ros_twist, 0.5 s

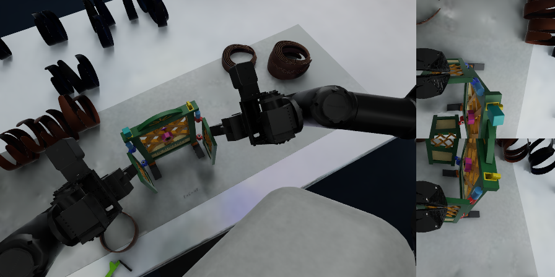R 417 -124 228, 46 26 -85, 2 -96 -28, 0. L 412 130 227, 47 -24 -85, 2 -96 29, 0. Camera 165 21 872, 34 -17 -93, -44 -90 0

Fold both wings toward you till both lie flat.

right_twist: {linear: {x: 0.000, y: 0.053, z: -0.001}, angular: {x: 0.00, y: 0.00, z: 0.00}}
right_gripper: {position: 0.000}
left_twist: {linear: {x: 0.003, y: -0.054, z: 0.001}, angular: {x: -0.01, y: 0.00, z: 0.00}}
left_gripper: {position: 0.000}
